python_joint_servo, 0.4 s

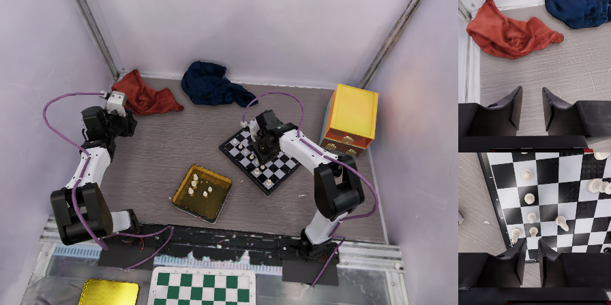R joints 28 98 68 -41 -4 -13, 304 -133 70, 26 23 -94, 67 -74 0, 20. L joints 18 71 42 3 24 12, 372 362 165, 90 -13 -41, -15 -99 0, 32. Camera -195 -34 991, 49 3 -87, 8 -100 1
right.servo_j([0.489, 1.706, 1.192, -0.713, -0.077, -0.219])
right.gripper.move(0.020)
left.servo_j([0.314, 1.245, 0.731, 0.050, 0.418, 0.212])
left.gripper.move(0.032)

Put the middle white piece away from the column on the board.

right.servo_j([0.761, 1.716, 1.383, -0.912, -0.167, -0.483])
right.gripper.move(0.040)
